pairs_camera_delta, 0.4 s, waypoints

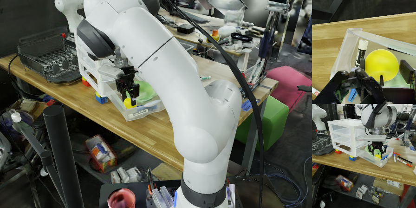R -120 -10 1295, 5 92 39, -67 -26 70, 56. Camera 793, 0 -84 -54

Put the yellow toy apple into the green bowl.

position x=+1 y=-27 z=-26 rotation rx=-1.8 ry=-0.2 rz=+0.4 grip=-40
